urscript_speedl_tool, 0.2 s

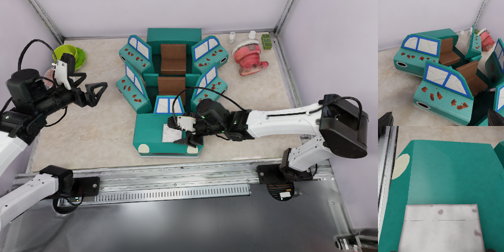R -41 698 297, -82 57 9, 3 -11 99, 69. L -308 553 415, 53 35 77, 85 -16 -51, 95. Camera 829, 0 91 42, 100 0 0

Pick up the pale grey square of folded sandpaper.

speedl(in_tool([-0.118, -0.029, 0.048, 0.00, -0.20, 0.09]), a=5) # right
rq_move(102) # right
speedl(in_tool([-0.057, 0.166, 0.023, -0.73, -0.14, 0.60]), a=5) # left
rq_move(0) # left
